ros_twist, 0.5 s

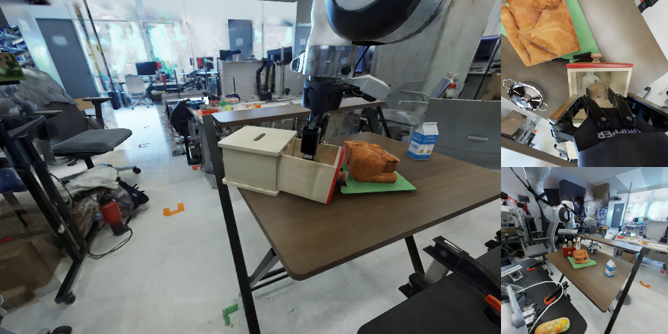R 594 189 74, 5 6 -100, -71 71 0, 45. Camera 244 441 268, 85 -27 -45, -32 -95 -4

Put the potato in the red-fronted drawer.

twist: {linear: {x: 0.000, y: 0.001, z: -0.001}, angular: {x: 0.00, y: 0.00, z: 0.00}}
gripper: {position: 0.064}
